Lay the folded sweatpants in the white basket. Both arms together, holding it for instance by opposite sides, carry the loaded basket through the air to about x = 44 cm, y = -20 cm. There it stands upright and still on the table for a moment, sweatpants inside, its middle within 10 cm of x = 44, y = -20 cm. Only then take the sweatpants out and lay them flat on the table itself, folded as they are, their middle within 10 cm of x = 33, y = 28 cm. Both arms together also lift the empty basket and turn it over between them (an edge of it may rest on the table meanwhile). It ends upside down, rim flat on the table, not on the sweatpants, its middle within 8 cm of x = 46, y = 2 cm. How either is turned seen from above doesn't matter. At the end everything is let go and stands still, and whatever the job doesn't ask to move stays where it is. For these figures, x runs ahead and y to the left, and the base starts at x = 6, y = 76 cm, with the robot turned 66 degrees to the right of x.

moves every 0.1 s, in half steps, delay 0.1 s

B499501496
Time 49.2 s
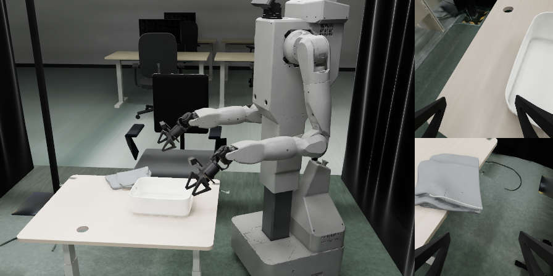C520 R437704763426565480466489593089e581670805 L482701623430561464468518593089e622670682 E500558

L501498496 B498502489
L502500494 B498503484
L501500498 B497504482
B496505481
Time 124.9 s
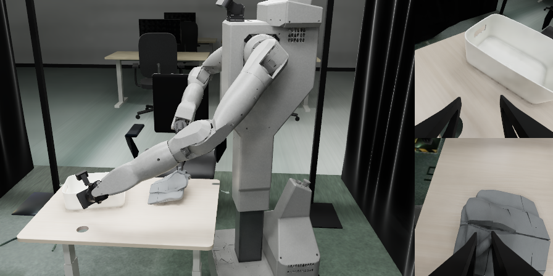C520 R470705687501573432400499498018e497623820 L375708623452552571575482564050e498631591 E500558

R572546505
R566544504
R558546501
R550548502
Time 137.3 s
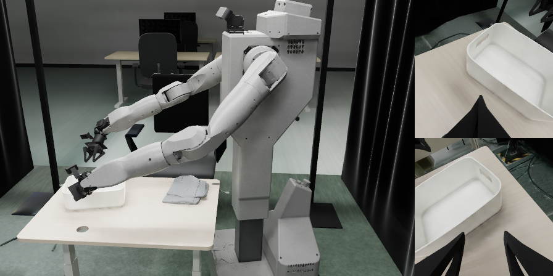C520 R354704711480556420412526540050e465636774 L366704629456556570573476564000e492637590 E500558

R500546500e502548502 L500548500e500546502
R498544500e502548502 L500548500e500546502
R500546500e502548502 L500548502e500546502
R500546500e502546502 L502548502e500546502
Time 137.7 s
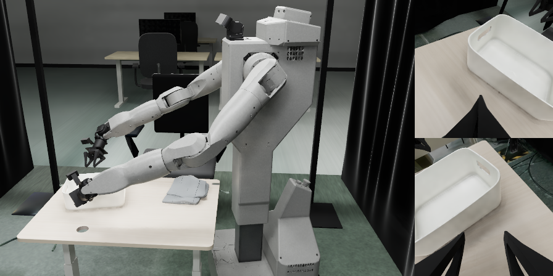C520 R354712711480556420412526540050e465644774 L366711629456556570573476564000e492645590 E500558

R500546500e502546502 L502548500e500546502
R500544500e502546500 L502548500e500546502
R500546502e502548502 L502550502e500546502
R500534500e502536502 L502536502e500534502
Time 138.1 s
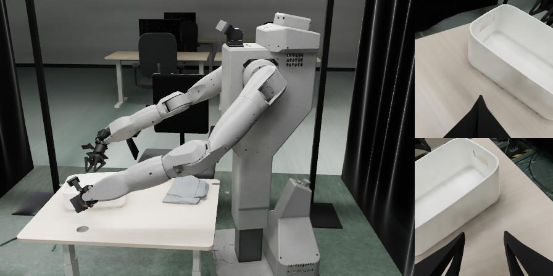C520 R354719711480556420412526540050e465651774 L366718629456556570573476564000e492651591 E500558

R500522500e502524502 L500524502e500524502
R500512500e502514502 L502516500e500514502
R500510500e502512502 L500512502e500510500
R498508502e501512504 L500510500e500510498
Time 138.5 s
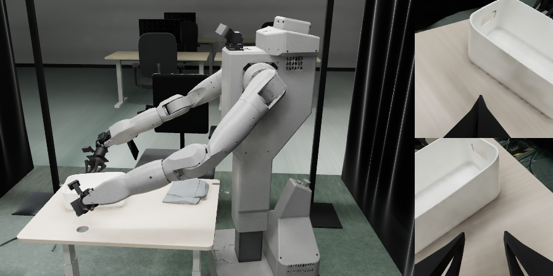C520 R354722711480556420412526540050e465654773 L366722629456556570572476564000e492655591 E500558

R498510502e501514506 L500510498e501512496
R498508502e501514508 L502510500e503514494
R500508502e503514508 L502510498e502514496
R499508504e501512504 L502512496e502510498
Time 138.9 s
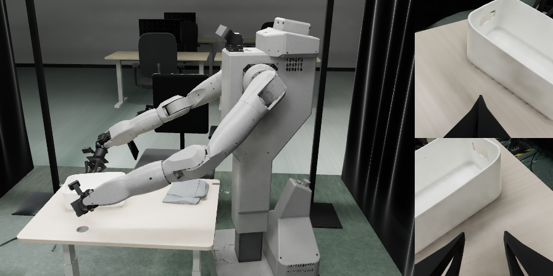C520 R354723710480556419412526539050e465656773 L366723630457556571573475564000e492656591 E500558

R499508504e501510504 L502514496e500510498
R500510502e501512504 L501510496e500510498
R499512504e501512506 L501512494e501512496
R499512504e501514508 L502510500e503514494
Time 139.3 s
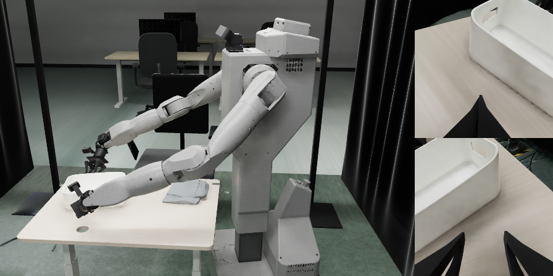C520 R354723711480556419412526540050e465656773 L365724629456556570572476565000e492657591 E500558

R500510500e503516510 L503512504e503514494
R500510500e501516506 L502512500e501514496
R498510504e501512504 L502514496e500512498
R499510504e501512504 L502512496e500510498
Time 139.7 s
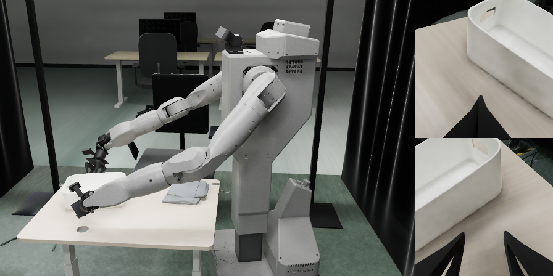C520 R354725710481556419412526539050e465657773 L366725630457556571573475564000e492658591 E500558

R499508506e503510506 L502510496e501508496
Re501510506 L501508496e501508496
R500504498e501510506 L501506496e501508496
R500506500e501510506 L502506498e503508494
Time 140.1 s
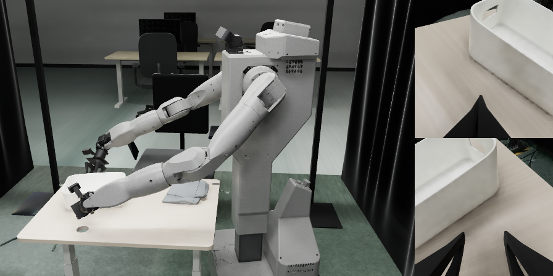C520 R354725711480556420412526540050e465658773 L366725629456556570572475565000e492658591 E500558

R500504500e501510508 L502504500e503508494
R500504500e503510508 L500504500
R500504502 L500506498
R500504502e501508508 L502506500
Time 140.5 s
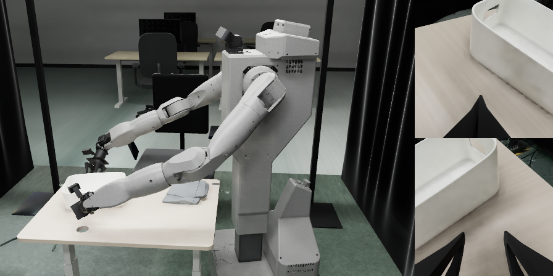C520 R354725711480556419412526540050e465658773 L366725629456556570572476565000e492658591 E500558

R500504500e501508508 L502504500
Re501508508 L502504502
Re501508508
Re501508508
R500504502e501508508
R500504502e501508508
Re501508508
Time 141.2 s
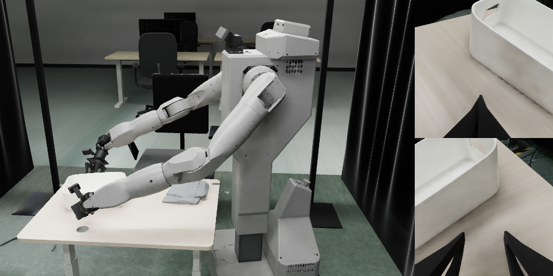C520 R354725711480556419412526540050e465658773 L366726629456556570572476565000e492658591 E500558

Re501510508
Re501510508
Re501508508
Re501508508
Re501508508
Re501508508
Re501508508 L500504498
Re501510508
Re503510508
Re503510508
R500504498e503510508
Re501510508
Re503510508
Re503510508
Re503510510
Re503508510
R502504500e503510510
Re503510510
R502506496498502500460 L499504508
R504506488498502500460 L496506514
R507512477500500500463 L494510528
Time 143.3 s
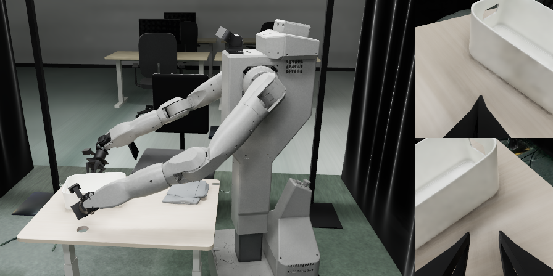C520 R354726710480556419412526540027e465658773 L366726629456556570573476564000e492658592 E500558

R508514467500500500483 L492512543
R510514455 L491514551
R512514453 L494516548
R511512461 L495516538
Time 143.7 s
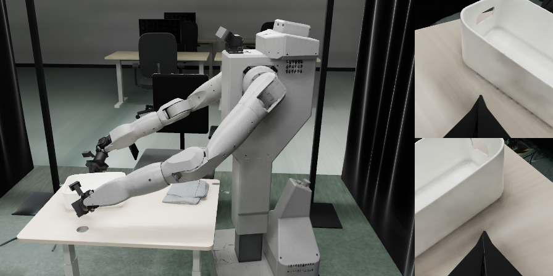C520 R354727706479556420412525541000e466659771 L364726635456555571573476564000e490659594 E500558

R508510471 L496516528
R507510479 L495514522500500500500
R504510482 L497514520
R506510485 L497512520
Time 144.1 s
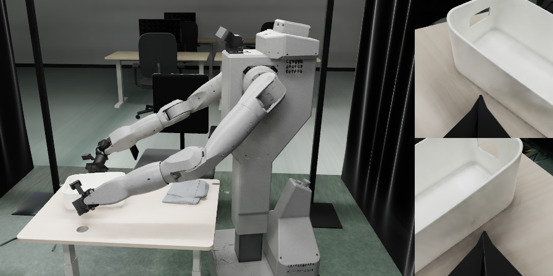C520 R356728700479555419412526540000e466660769 L363728641456555571573475564000e489660598 E500558

R506510485 L496508518
R506510487 L496510516
R506510485 L496510516
R504508488 L496508512
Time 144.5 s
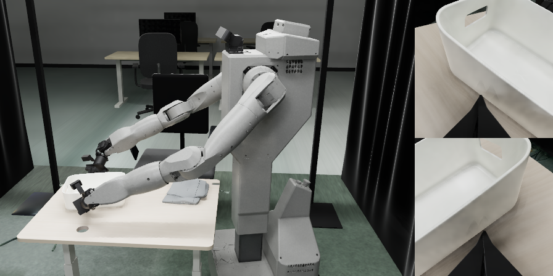C520 R356729698479555419412526540000e466661768 L363729644457555571573475564000e488660600 E500558

R503508492 L499506508
R502506496 L499504504
R502506500 L498504500
R502506502 L498504500
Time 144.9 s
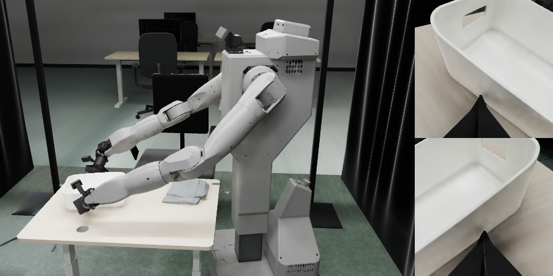C520 R357729696479555419412526540000e466661767 L363729645457555571573475564000e488661601 E500558

R502506502 L500504500
R502506500 L500504502
R502506500 L500506500
R502506500
R500504500
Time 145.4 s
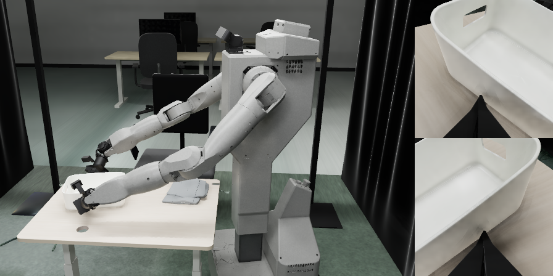C520 R357729696479555419412526540000e466661767 L363729645456555571573475564000e488661601 E500558

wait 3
L500502502
R500504498 L499504504
R501504494 L499504510
R501504492 L498506516
R502504486 L497506520
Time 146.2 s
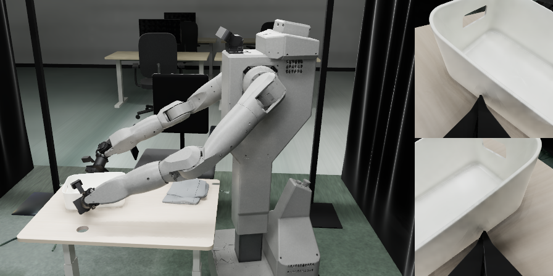C520 R357729696479555419412526541000e466661767 L362729646456555571573476564000e488661601 E500558

R503504480 L499504522
R509488475500500498500 L503488525501502496500
R516472472499498496500 L509472523503502494500
R526438471497496492500 L519440523503504492500
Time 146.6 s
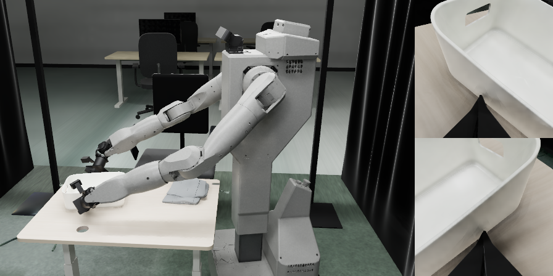C520 R356730696477558422414526544000e466661768 L362729646456558568571476566000e488660601 E500558

R530410470495494489500 L527412522507506491500
R535384464493494489500 L532390516509506489500
R537376462493494489500 L535382513509504489500
R544378459494494487500 L539380509508504487500
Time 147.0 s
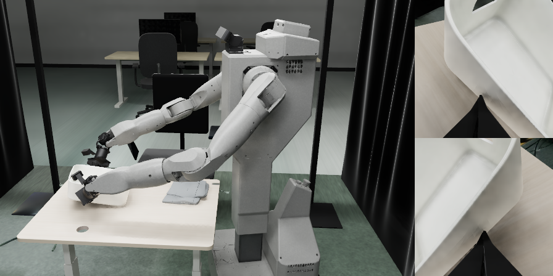C520 R361717696482562424417532546000e468659779 L368717646461562568568469567000e493658590 E500558

R548380458494494485500 L543382508508506485500
R550384452494494485500 L543388510508506487500e520482456
R549386450494494485500e496490514 L541388511510506487500e517480462
R544402439493492489500 L535408527509506489500
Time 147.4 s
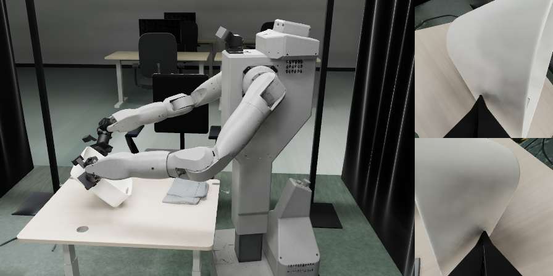C520 R368700693488564424421540547000e469656786 L374700643467565569564462567000e497653580 E500558

R540416426491492493500 L529426538509506493500
R533436417490492501500 L517444553508506503500
R534448410487490506500e488494486 L514454564509508507500e495488493
R537460414485488506500e487488492 L516468567511512505500e491484493
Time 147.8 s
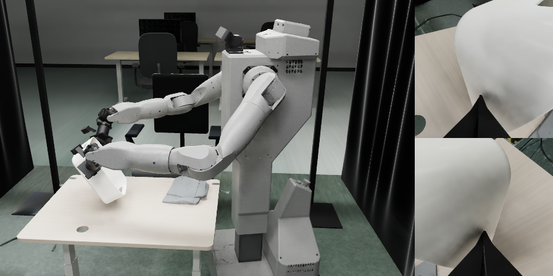C520 R369687690486568428424540552000e468655787 L376686640466567566560462570000e499650575 E500558

R541458417480484514500 L519470571514516516500
R535448416477484525500 L512456576514516530500
R539458418476482533500 L518464579514516536500
R547474419478480533500e513514510 L524480578512518536500
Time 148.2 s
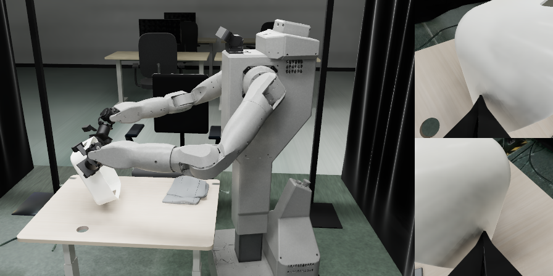C520 R367685688475565428419528552000e469653790 L373684638456565562564474572000e501648572 E500558

R551480420480480534500e515516510 L528488578511520538500e523518493
R550476422480480534500 L528486580509520537500e521518495
R547466419479480538500 L528482578509520537500
R547468419479480538500 L526482578507520537500
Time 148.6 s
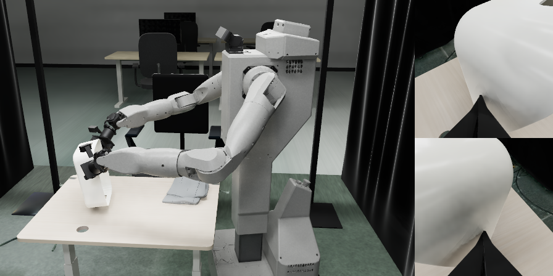C520 R367687687463557427414510551000e472655794 L373686637443556560569492572000e507650568 E500558

R551474420481478536500 L526484578507520537500
R553480418481478536500 L530490578507522537500
R553480420483478536500 L530492578505522539500
R553480418483478536500 L531492576505520539500
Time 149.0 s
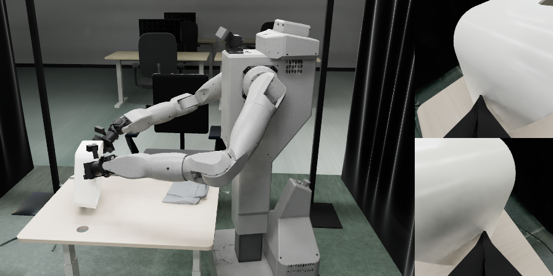C520 R365686686449541424414485549000e476658796 L371684636429539559569517571000e512653567 E500558

R555480420483478538500 L530494578503520537500
R553480420485478538500 L530494580503522537500
R555484420485478538500 L530498580501522536500e507538525
R553484420487478539500e512536469 L528500578501522538500e507540527
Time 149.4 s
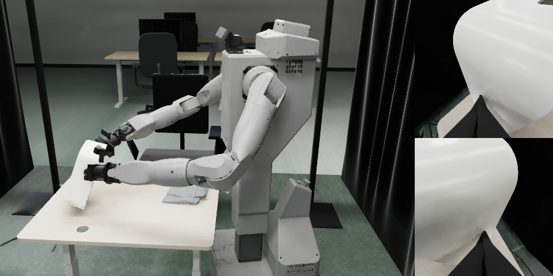C520 R365686685441523422421463549000e479662796 L371683635422522558562539568000e515656567 E500558

R551486420487478539500e511538463 L526506580501520536500
R549486420487480539500 L526508580499520536500
R549486420489480539500 L526506580497520538500
R549484420491478539500 L526506580497520538500
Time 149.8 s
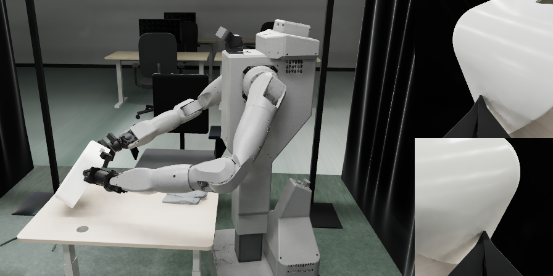C520 R365686684438505421433445549000e482666794 L370683634419503558549557566000e517660569 E500558

R549486420491478537500 L528508580498520534500
R548488421491480537500 L528512582496520532500
R550488422492480527500 L528512582497520524500
R550490422495480520500 L526514582496520516500
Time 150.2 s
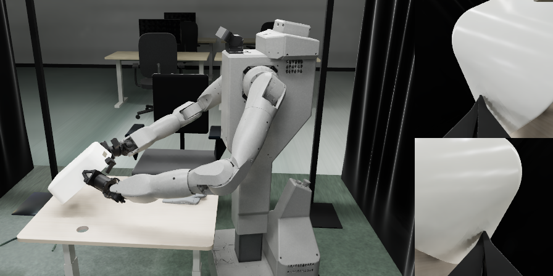C520 R365686683440488421447432551000e482668790 L370682633420485558534569564000e516663573 E500558

R550486424496478512500 L526510584497520508500
R550484426497478506500 L525508586498522502500
R550484426498480504500 L527508586498522500500
R550482426498480504500 L527508586498522500500
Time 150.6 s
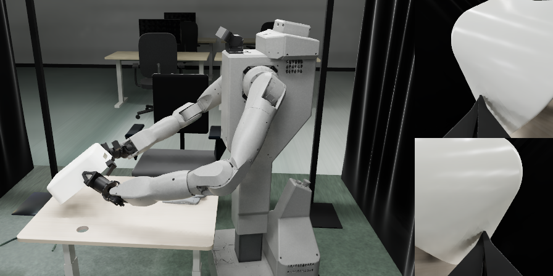C520 R365687682440485421451429551000e482669788 L370683632421482558530571563000e516664574 E500558

R550482428498480504500 L527508586498520500500
R550482426498480504500 L527508586498520500500
R550482426498480504500 L527508586498520500500
R550482426498480504500 L527506586498522502500
R554490428498480504500 L532514585498522502500
R559498431498480504500 L537522585498520500500
R573514435498480504500 L550538583498520500500
R585526438498480504500 L562552583500520500500
R604528445498478502500 L584554583498520498500
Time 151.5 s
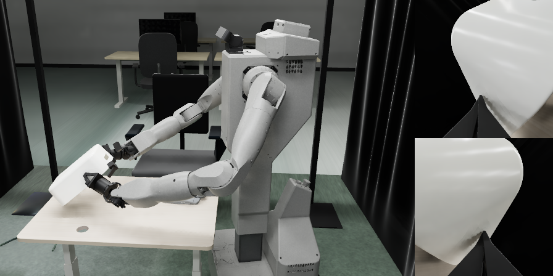C520 R367690683440485421451429551000e483670789 L372685633421481559530572563000e517665574 E500558

R615524448498478500500 L599550581499520496500
R598508444498480502500 L581532579497522496500
R598500446498482500500 L579528575499520496500
R603496449496482498500 L587524576499518494500
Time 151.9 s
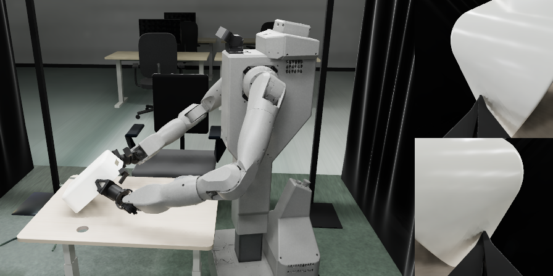C520 R378697684441487420449430550000e490672795 L383693634421483559532571563000e525666571 E500558

R605494451496480498500 L587518576499520496500
R605510455499482494500 L593534574499520490500e548514490
R608520457499482490500e544520520 L594542570500518488500e549516492
R602520459499482492500e540520515 L590542570502518488500
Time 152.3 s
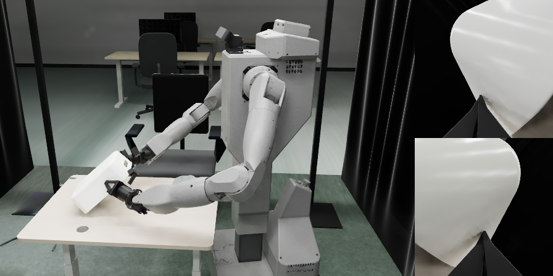C520 R389698686441488420446432550000e495672801 L393695635421485559535569563000e533666567 E500558

R602534461500482486500 L588550566502518482500
R602540463501484480500 L587550562503518478500
R587528463500484484500 L573538560500518484500
R581534466501484480500 L566542555503516478500
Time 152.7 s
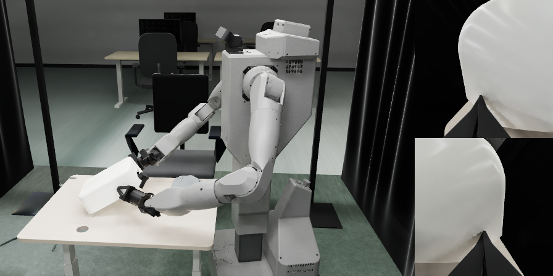C520 R400705687441495420439437549000e502673806 L405704637421493560543564564000e540665563 E500558

R579544468500484470500 L562550550506514470500
R572546471501486464500 L560552548509514465500
R564548472501486464500 L553552543509514463500
R550540470500488466500 L539542539507512465500
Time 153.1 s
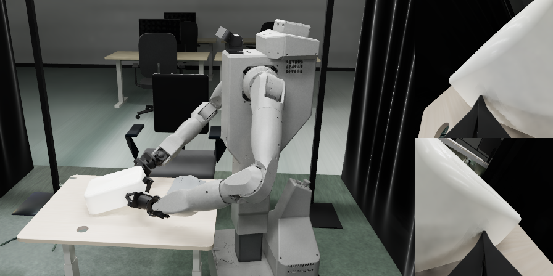C520 R408715688443509419426451547000e506673809 L413715638422508562557550565000e544664561 E500558

R540530471500490466500 L527532538508512469500
R531518476500490470500 L520520531508510473500
R525510481499490474500 L515514522507510475500
R518498488496492483500e504506499 L513504512506508483500
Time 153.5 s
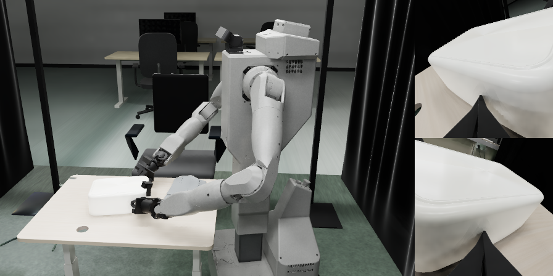C520 R412724689448525418416468544000e507673810 L417724639427524564568533566000e545663560 E500558

R513490494495494491500e508506501 L509494505505508493500e506502499
R514494498497494496500 L510494501502506496500e508502497
R510498501499496496500 L508498497503502494500
R503498506 L507502495
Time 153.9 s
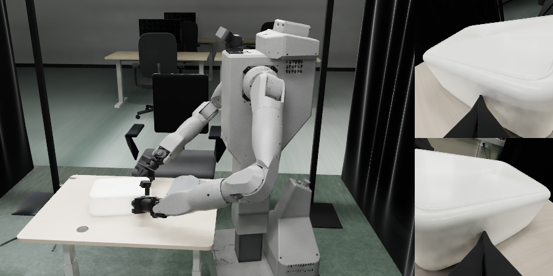C520 R413723689452527416413475542000e507672811 L418723639430526567572527564000e545662560 E500558

R501496508 L507502491
R501496510498498498500 L506500487
R498500514 L504502484500500498500
R497500510 L504502488
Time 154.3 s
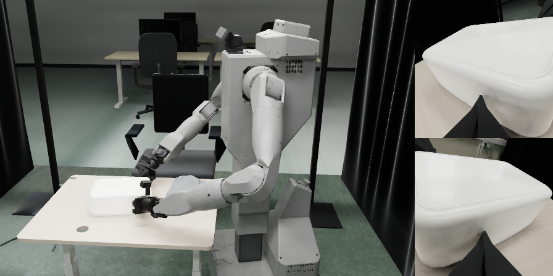C520 R414723690454528416412476541000e507672812 L419723639431527567572526564000e546662559 E500558

R498500504 L503504494
L502504496
L502504496
L502504496
L502504496
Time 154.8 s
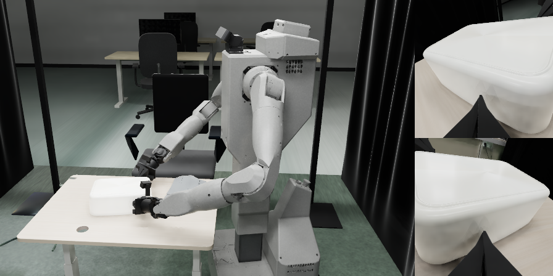C520 R414723691454527416412476541000e508671813 L419723638431527567573525564000e546661559 E500558

L502502496
hold
hold
hold
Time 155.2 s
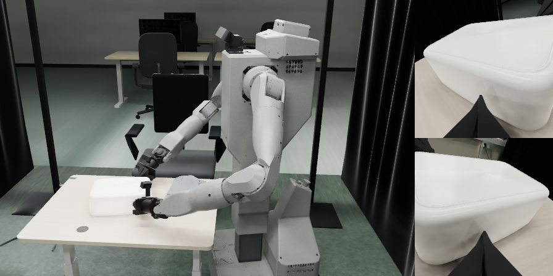C520 R414722691454527416412476541000e508671813 L420723638431528567573525564000e546661558 E500558

hold
R496496512500500498540 L501496490500500498540
R495490522500500498540 L503490476500500498540
R490472547502500496540 L508472451499500496540
R488458563503500494540 L511458431499500494540
R493436572502502496540 L518436426499500494540
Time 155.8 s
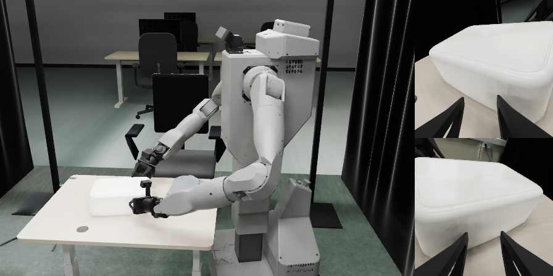C520 R414719695455528415411480540049e508668817 L421719633433528569574522563049e548657555 E500558

R497422570504502497534 L521424428499498496535
R509418558502500496517 L525420445498500498518
R512422550502500496506 L526424455499500496507
R510444536 L522448469
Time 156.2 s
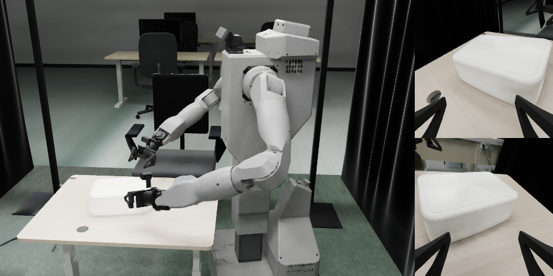C520 R413703707455530416411482541088e510657827 L425704621433530568574520564089e554644547 E500558

R509464523e515478524 L517464478
R504486513e511496509 L508488487
R506502501 L504500499
R508512497 L502506502
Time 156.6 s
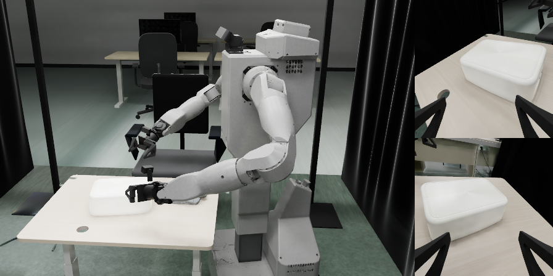C520 R413695712455530416411481541088e512652832 L427696617433531568574520564089e557636543 E500558

R506510499 L502506502
R504506499 L500506502
R502506498 L500504502
R502506498 L500504502
R502504500 L500504502
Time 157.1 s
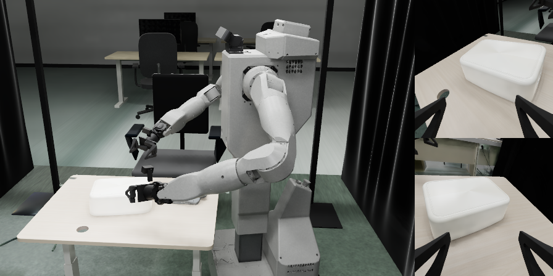C520 R414696712455531416411482541088e513652832 L427697617433531568574520564089e557636543 E500558

hold
hold
R500504500
R500504500
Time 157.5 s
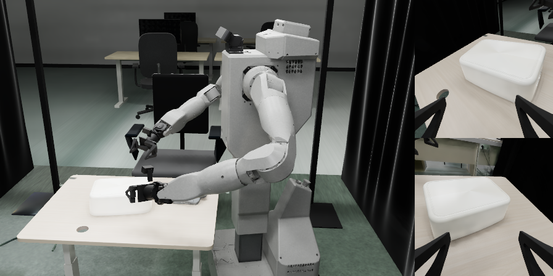C520 R414696712455531416411482541088e513652832 L427697617433531568574520564089e557636543 E500558

R500504500
hold
hold
hold
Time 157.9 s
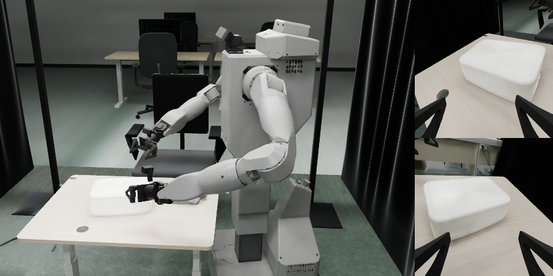C520 R414696712455531416411482541088e513652832 L427697617433531568574520564089e557636543 E500558

hold
hold
hold
hold
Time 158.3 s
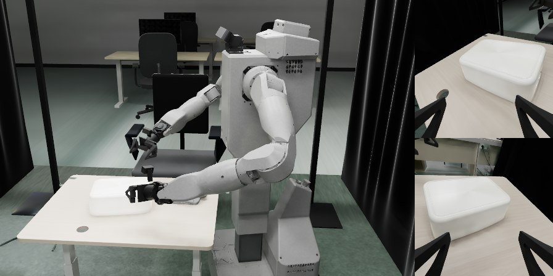C520 R414696712455531416411482541088e513652832 L427697617433531568574520564089e557636543 E500558

hold
hold
hold
hold
R500504500
done
